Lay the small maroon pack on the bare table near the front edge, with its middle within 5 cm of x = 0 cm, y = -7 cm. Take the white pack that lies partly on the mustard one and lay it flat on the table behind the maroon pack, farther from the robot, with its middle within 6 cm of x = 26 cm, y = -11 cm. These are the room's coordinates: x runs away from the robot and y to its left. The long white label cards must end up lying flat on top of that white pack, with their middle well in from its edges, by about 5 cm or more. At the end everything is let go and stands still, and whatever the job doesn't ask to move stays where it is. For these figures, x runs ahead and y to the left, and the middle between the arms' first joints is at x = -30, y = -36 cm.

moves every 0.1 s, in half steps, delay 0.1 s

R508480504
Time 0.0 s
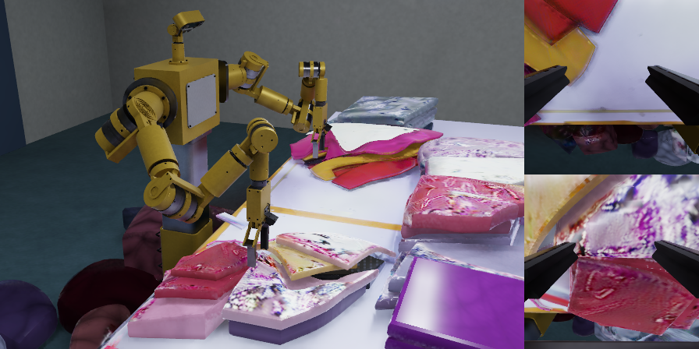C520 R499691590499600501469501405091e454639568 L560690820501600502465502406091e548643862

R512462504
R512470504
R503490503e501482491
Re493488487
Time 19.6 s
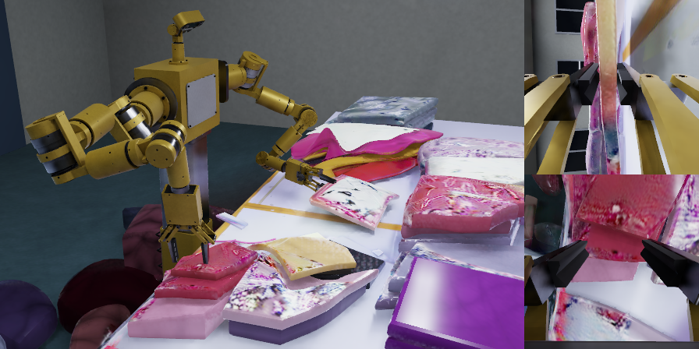C520 R455678565504597524599499490069e389605546 L570699757574507433493600503021e549649837

hold
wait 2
L500512500503500501490
L500524500504500501490
L499528498504500501490
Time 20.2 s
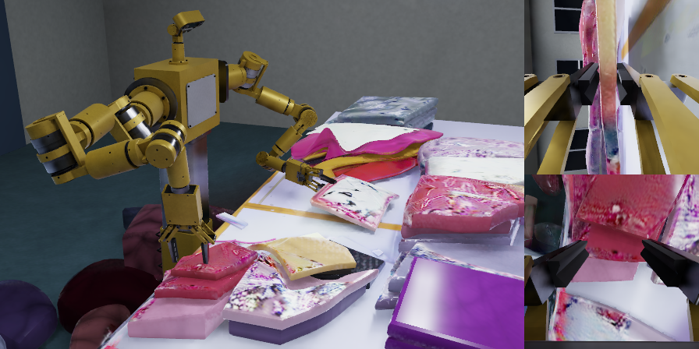C520 R455678565504597524599499490069e389605546 L571700758575508434493600505021e548650838

L497528499
L497528499503500501490
L498524501
L501516497506500504514
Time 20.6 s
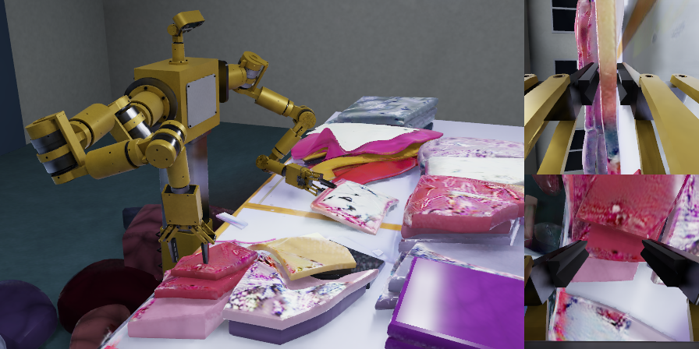C520 R455678565504597524599499490069e389605546 L571705758575509434493600505021e547651837

L504512494507500508512
L509506495508500512523
L509504497511500513514e521468522
L506500500510500511518e518470526
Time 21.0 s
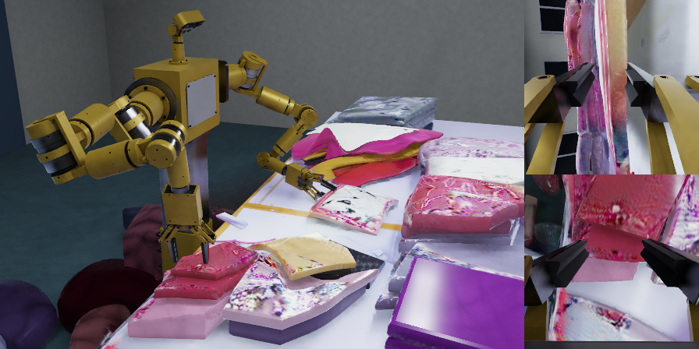C520 R455678565504597524599499490069e389605546 L571709756573519434486598512039e549648838

L506498504510498509511
L494498508507498508514
L486498514505500507508
L481500519504500505507e496502531
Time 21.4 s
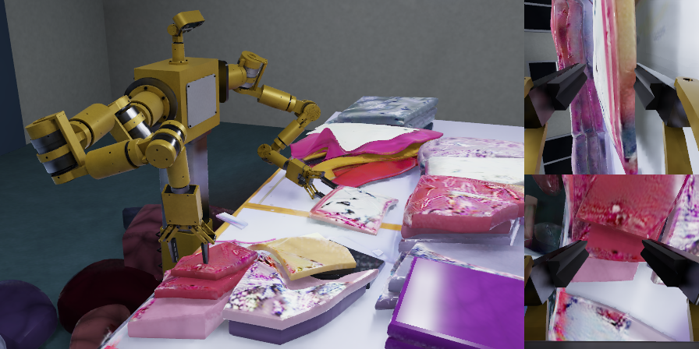C520 R455678565504597524599499490069e389605546 L570709758572528436479596518057e552644841

L482498521e490512533
L479502524
L484504516
L484502514
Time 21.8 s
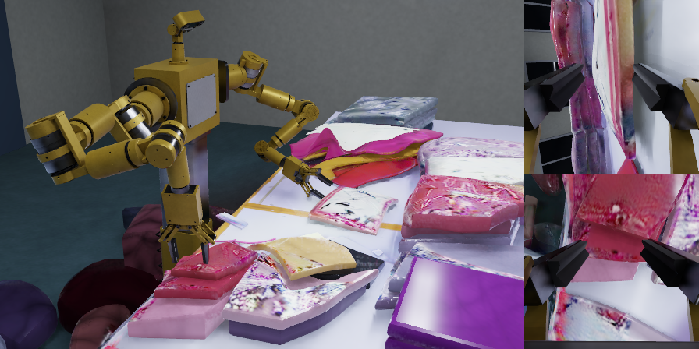C520 R455678565504597524599499490069e389605546 L567708761572529437478596519061e550646846

L480498516
L478500521e485514531
L483500517e486512533
L485474518494500494500
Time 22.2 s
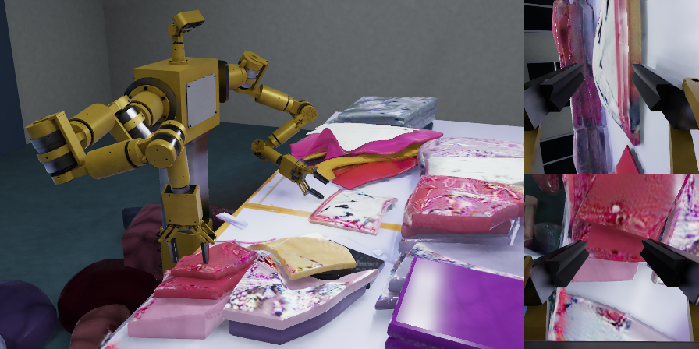C520 R455678565504597524599499490069e389605546 L563707764572529437478596519061e548648849

L483444517486500486500
L484434514485500482500
L488428508484500480500
L495460504490500489500e488510513
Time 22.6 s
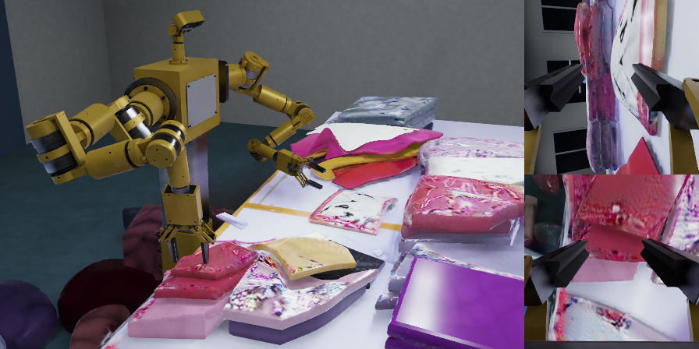C520 R455678565504597524599499490069e389605546 L561694767574514435489599509061e545651852

L496494501e492504513
L501502504
hold
hold
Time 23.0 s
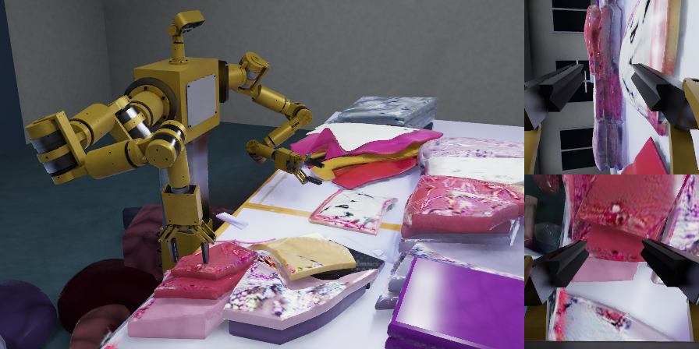C520 R455678565504597524599499490069e389605546 L560692767575511434492599507061e544652853

hold
R498510501 L492500490500502500500
R499522503 L486498479500504500500
R495526504 L484498474501506502500
R493526505499498503500 L486498473501506502500
R495526504 L486496473500506500500e496502501
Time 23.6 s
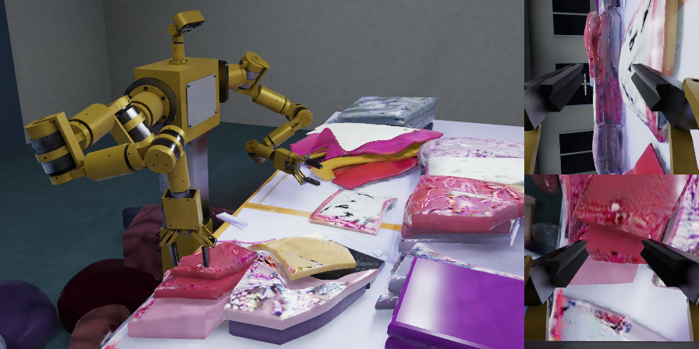C520 R456681566504597524599498490069e387605546 L557691764573511432492599507061e544653852

R497518503 L489496481e494504508
R496516501 L491498486500502500500
R498518501 L488500479500504500500
R498520501 L484498474500506500500
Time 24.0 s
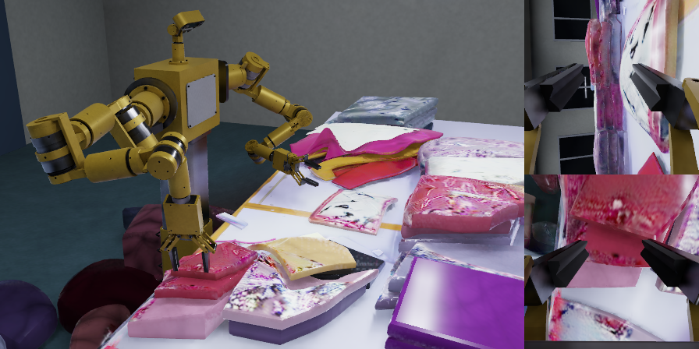C520 R455685566503597524600499490069e387605547 L555691759571511430492599508061e544653852

R498522501 L484496474500506500500e498502501
R497522499 L486496473501506502500e497502503
R497514499 L490500484
R498510501 L490498484500504500500
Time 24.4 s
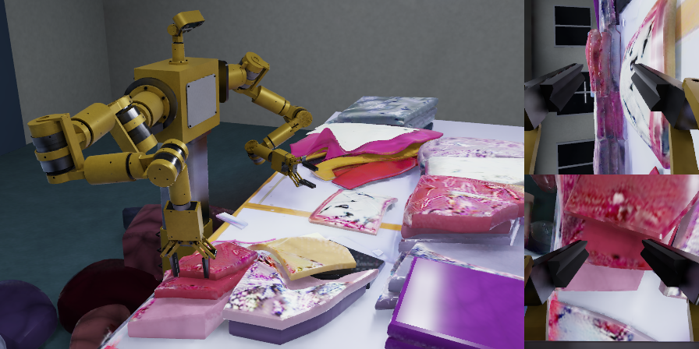C520 R455689566503597524600499491069e386605547 L552690754567512427492599509061e544654850

R498512501 L488498479
R498514501 L487496475500506500500
R498514501 L484496472500506500500e497502503
R498514501 L487496475500506500500e494504506
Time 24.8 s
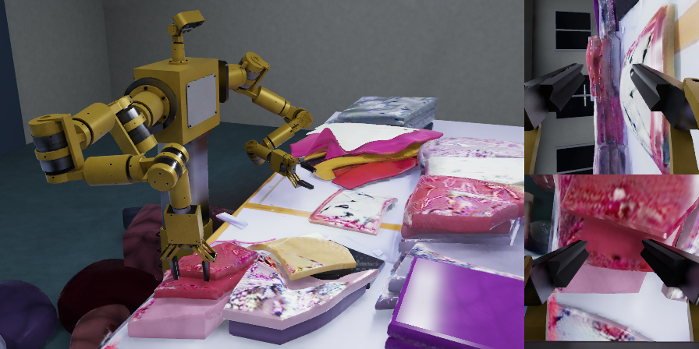C520 R455692566503597523600499491069e386605547 L549690749565512425492599509061e544654849

R498510501 L490500484
R498506501 L490498484500504500500
R501504502 L486498477
R501506504 L485498476500506500500
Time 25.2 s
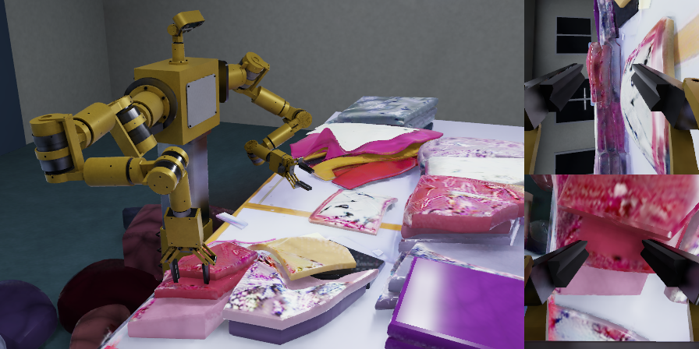C520 R455694566503597523600499491069e386605547 L547690746562512423492599509061e543654849

R499506504 L484496472500506500500e497502503
R499506503 L487494475500506500500e494504506
R501504502 L491498486
R505502507 L492498484500504500500
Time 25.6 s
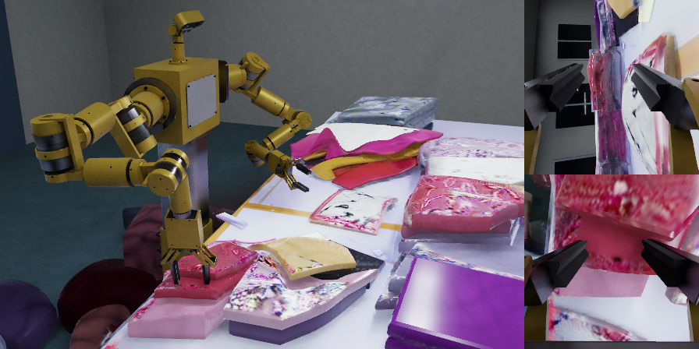C520 R455695567503597523600499490069e386605547 L544689740559513420492599510061e543655847

R509500514 L488498477
R512500517 L484496474500504500500
R512500517 L482496472501506502500e497504503
R512502515 L486496473501506502500e496502508
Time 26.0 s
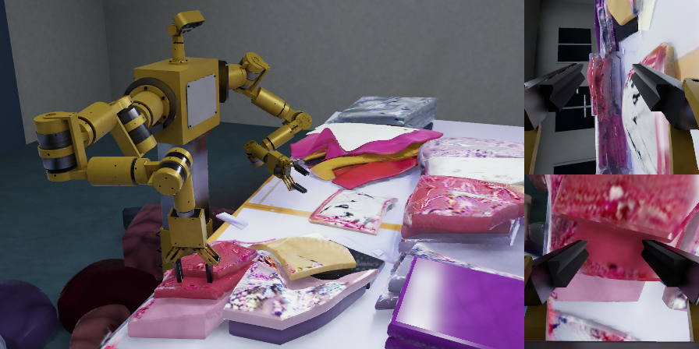C520 R458695569503597523599499489069e387604546 L541689736557513419493599510061e542656845

R508500510 L493500486
R507500508 L490498484500504500500
R507500508 L486498477500506500500
R510500509 L487496475500506500500
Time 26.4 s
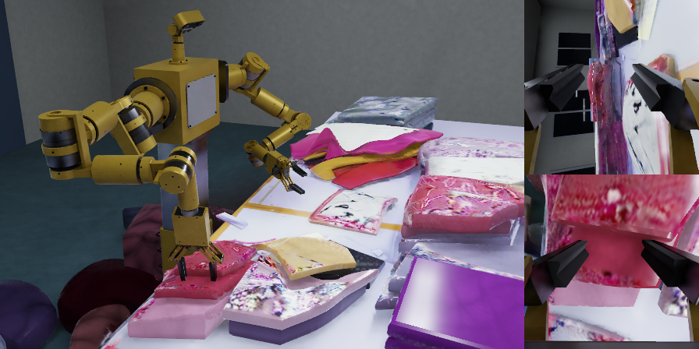C520 R459695571503597523599499490069e390603546 L539688732554514417492599511061e542656845

R510500509 L486496473500506500500e496506499
R510500509 L486496473500506500500e492508503
R506500506 L491500486
R506502506 L490498484500504500500
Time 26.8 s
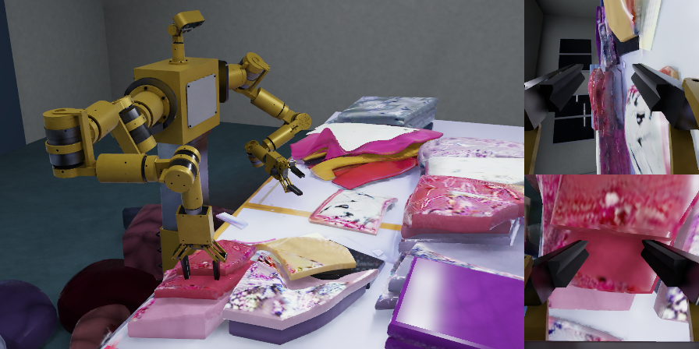C520 R462695573503597523599499490069e392601545 L536687727551513415493599511061e542656844

R507502508 L486498477
R507500508 L486496473500504500500
R510500509 L482496472500506500500e495504498
R510500509 L484494474500506500500e494504502
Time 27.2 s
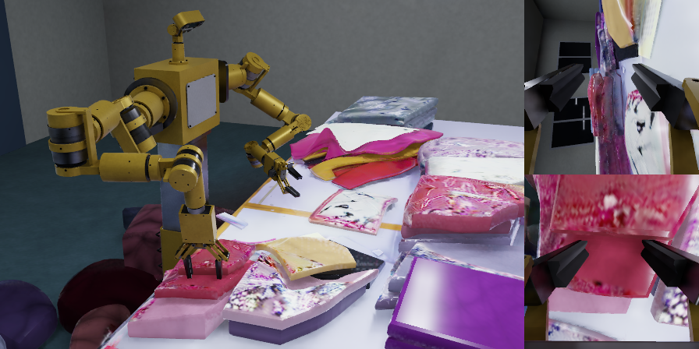C520 R463695575503597523599499490069e394601545 L534687722548514413493599512061e542657842

R506500506 L491500486
R507500508 L492498484498504501500
R508500512 L488498477500506500500
R509500514 L487496475500506500500
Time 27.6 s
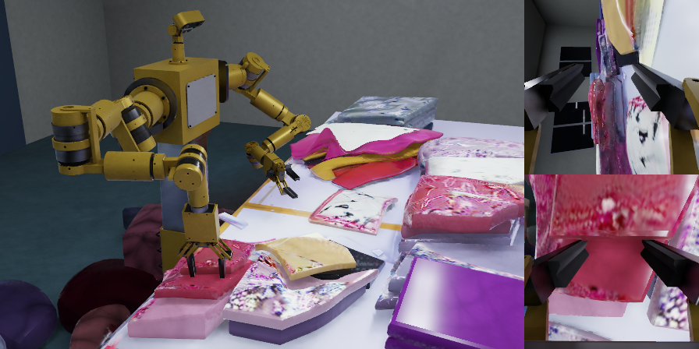C520 R465695576503597523599499490069e396599545 L531687718545514412493599512061e541657841

R509500514 L484494474500506500500e496504495
R509500514 L484496474500506500500e493508498
R505500509 L490498484
R505502509 L490498484500502500500
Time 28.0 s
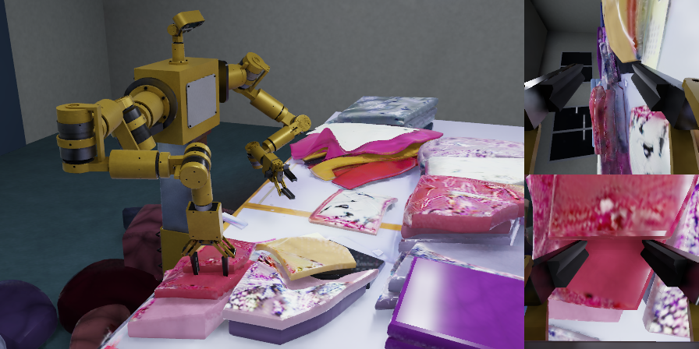C520 R467695579503597523600499490069e398598545 L528686713541514410493599512061e541657839

R508502512 L488498477500504500500
R511500513 L484498474501506502500
R512500515 L486496473500506500500
R510500516 L486494473500506500500e496504495
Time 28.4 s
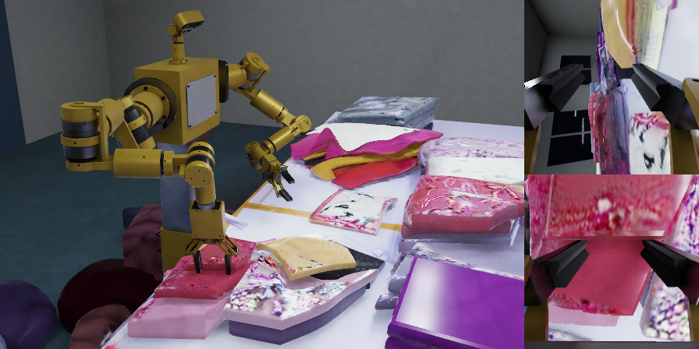C520 R469695581503597523600499490069e400597545 L526687709538515409493599513061e541658837

R505500509 L490496482e492508503
R502496499 L490498484500502500500
R500492494 L486498479500506500500
R499492492 L484496474500506500500
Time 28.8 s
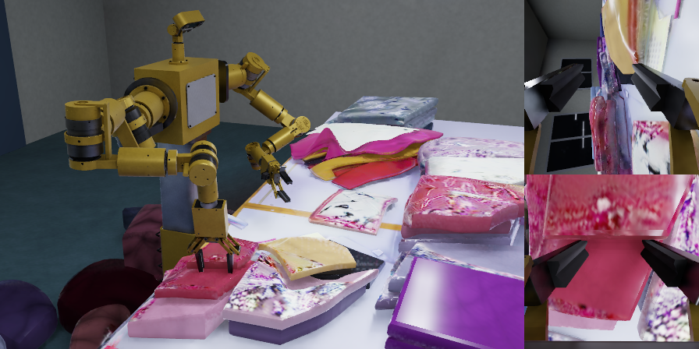C520 R469695583503597523600500491069e402597544 L523686705535515408494599514061e540658835

R499492492 L487496475500504500500
R501490491 L484496474500506500500e497504491
R502492493 L490496482e496504499
R500488487 L495496485498502501500
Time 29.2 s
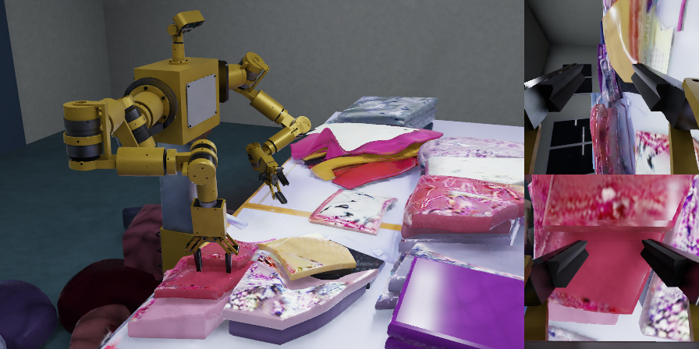C520 R469694581502597523600500491069e402597544 L520685700532515406495599514061e540658832

R498482482 L490500482501504502500
R500480481 L489498481
R502480480 L489494481500504500500
R501478478 L487494481
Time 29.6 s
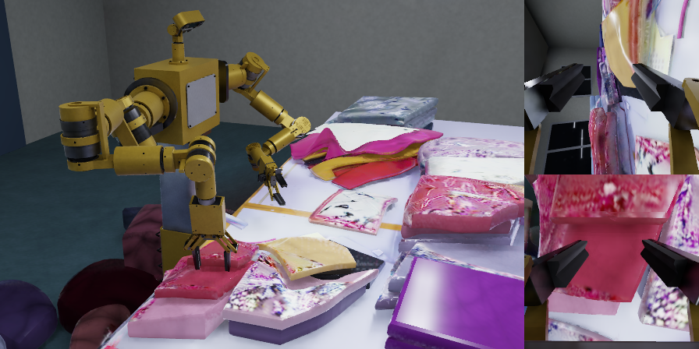C520 R468690578502597523600501491069e401597545 L518685696530516406494599515061e540658830

R501478478 L491496480500504500500e497504497
R500480481 L489498481500506500500e496504499
R500486489 L494500489
R501486491 L495498491
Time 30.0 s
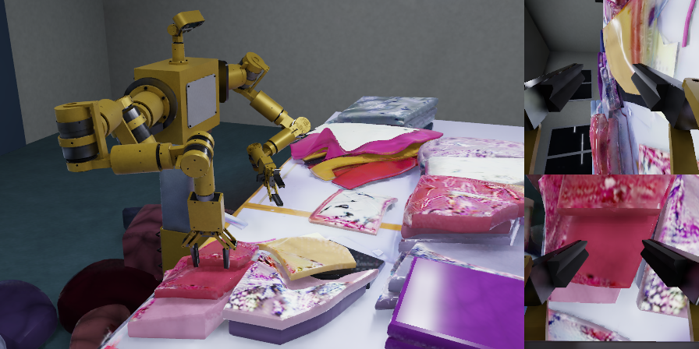C520 R468686574502597524600501491069e400598545 L516684693527516405495599515061e540658829

R500484489 L492498490498502501500
R502482489 L492498488
R501484491 L496498489500502500500
R501486491 L494498489
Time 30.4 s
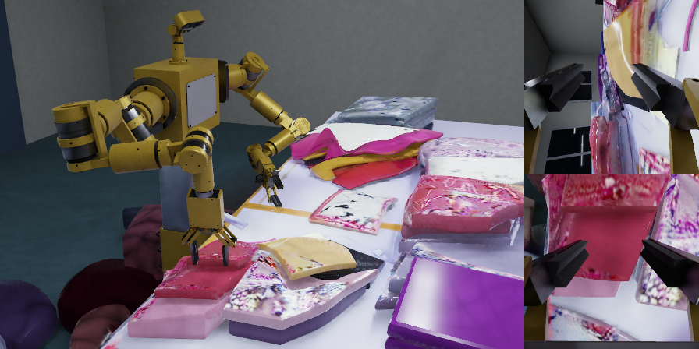C520 R468683572502597524600501491069e400598545 L515685691525516405494599515061e539658828

R501488491 L495498491500502500500
R502488493 L495498491
R500488494 L497498492
R500490494 L495498493500502500500e496506506
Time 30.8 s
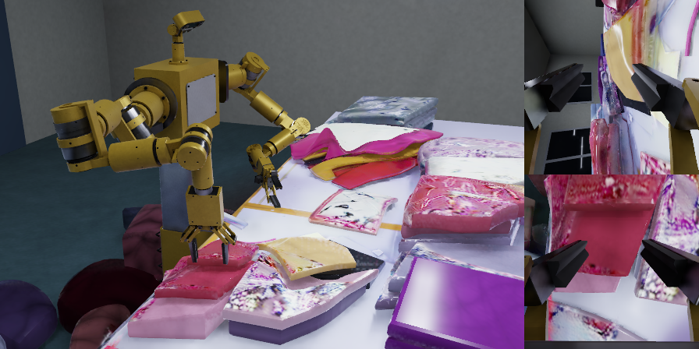C520 R468681570502597524600500491069e400598545 L514684689524516404495599515061e539658826

R501492496 L496500495e494506508
R501492496 L499502496
R501492496 L498500494
R501494497 L496500495500502500500
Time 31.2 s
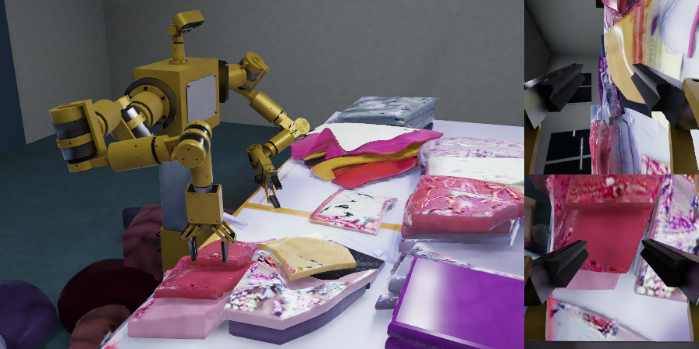C520 R467679569502597524600500490069e400598545 L513684688524515404495599515061e539659826

R501494497 L497500497
R501494496 L499500498
R501496497 L499498496
R501496497 L499498496
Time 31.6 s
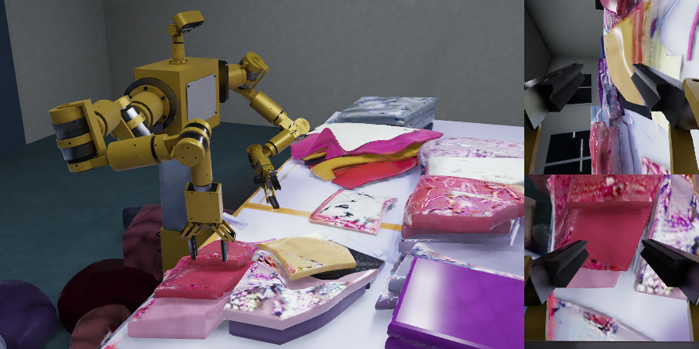C520 R467678569502597524600500490069e400598545 L513684687523516404495599515061e539659826

R501496497 L499500496e496506508
R501496497 L499500496e494506508
R499496498 L497502499501502502500
R499496498 L497500497
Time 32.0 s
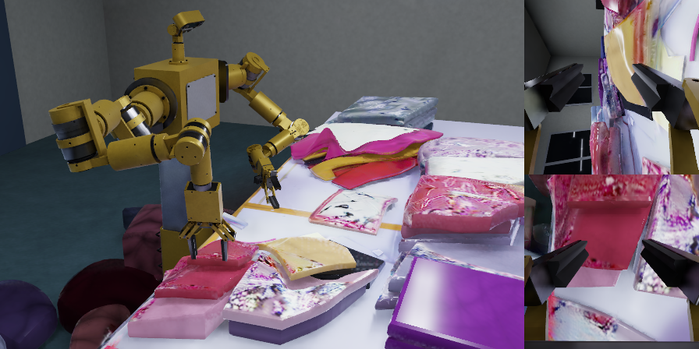C520 R467677568502597524600500490069e400598545 L512684686522516404495599515061e538659826

R501494497
R501494496 L499498498
R501496496 L499498496
R499496498
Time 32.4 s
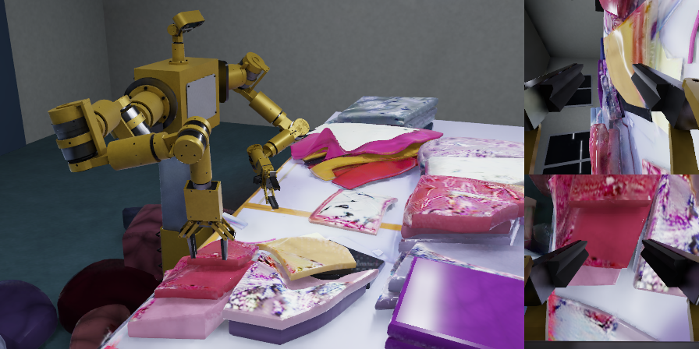C520 R467676568502597524600500490069e400598545 L512684686522516404494599515061e538659826

hold
Le496506508
Le496506508
hold
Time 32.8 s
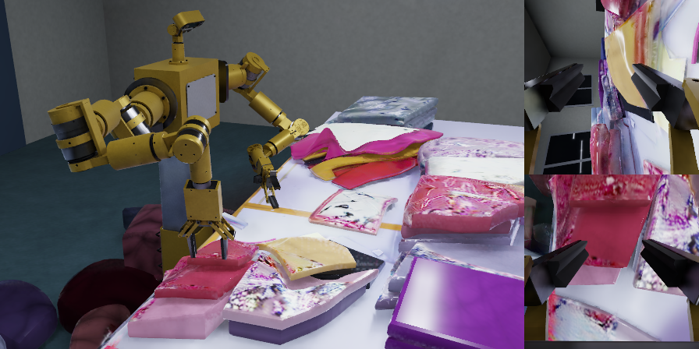C520 R467676567502597524600500490069e400598545 L512683685522516404494599515061e538659826

L495502491499502498500e499500496
L476506468499508498500e495500479
L457512437500514500500e488502455
L439514411500518500500e479502435
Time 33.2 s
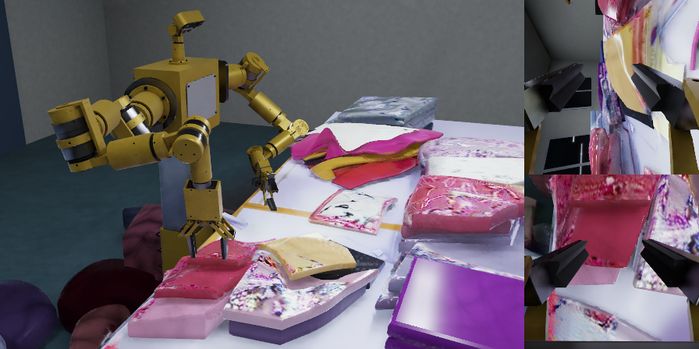C520 R467676567502597524600500490069e400598545 L509686681518516403495599515061e537660823

L427512394501520497500e471498419
L420512386502522499500e466494410
L417508385503522501500e459490408
L422506392504520501500e456488412
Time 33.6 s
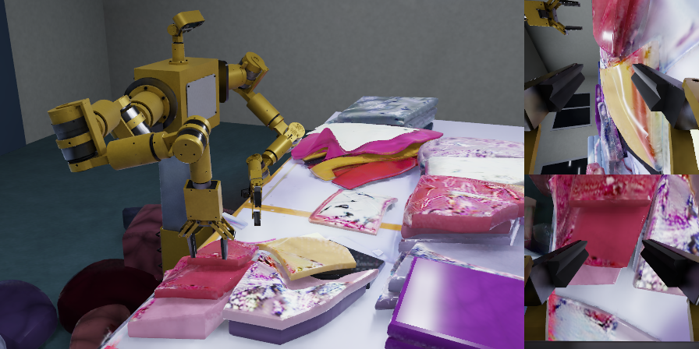C520 R467676567502597524600500490069e400598545 L492691657501519402498598519061e530658805

L428502404504516501500e455484420
L439498422504514501500e459484432
L452496441505510502500e467486450
L473496465503506501500e479492471
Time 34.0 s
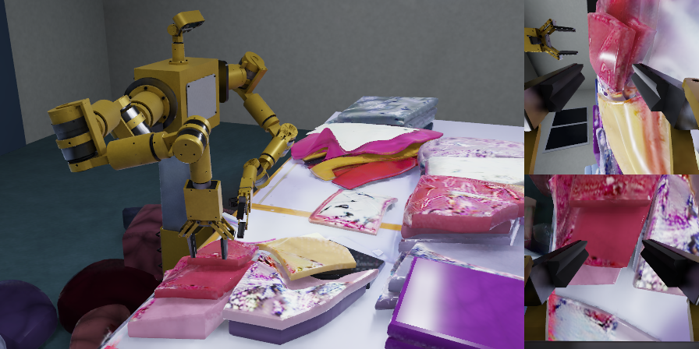C520 R467676567502597524600500490069e400598545 L481692642492522403499597522061e524656792

L486496486e490498489
L497498497
hold
hold
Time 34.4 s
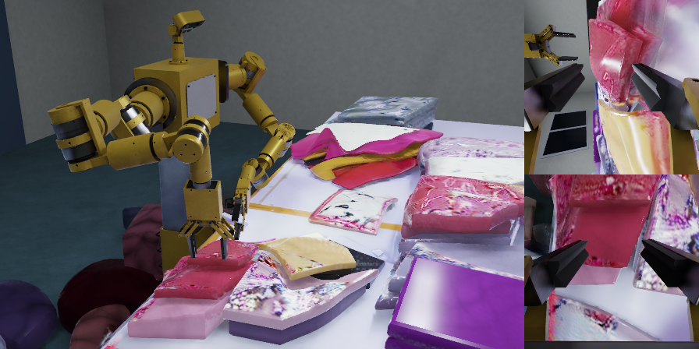C520 R467676567502597524600500490069e400598545 L478691639490523403499597523061e521655789

hold
L498512494
L494522489501498502500
L494524489
L493520486
L496518482
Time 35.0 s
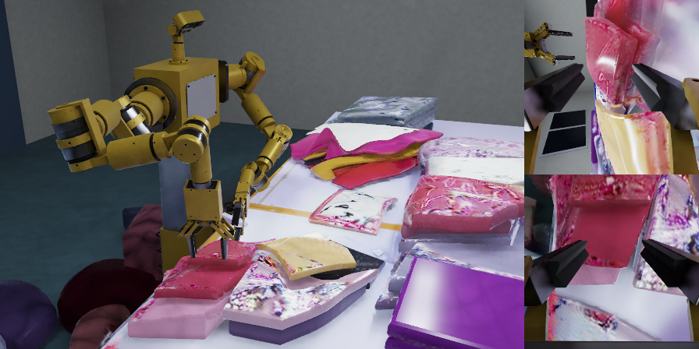C520 R467676567502597524600500490069e400598545 L478695637491523403499597523061e518656788

L496510482
L497504484
L497504480
L495504474
